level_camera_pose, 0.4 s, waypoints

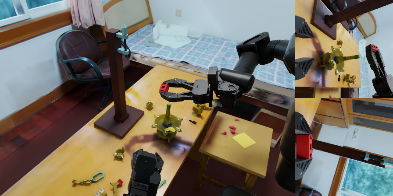R 69 506 716, -93 16 34, 30 -23 93, 50. L 3 597 456, 8 38 92, 97 19 -17, 43. Camera 760, 0 61 79, 100 0 0
R517627429407516534530477593050 L501649364508538592597519483043

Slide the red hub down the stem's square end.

R521629423420488559560495580006
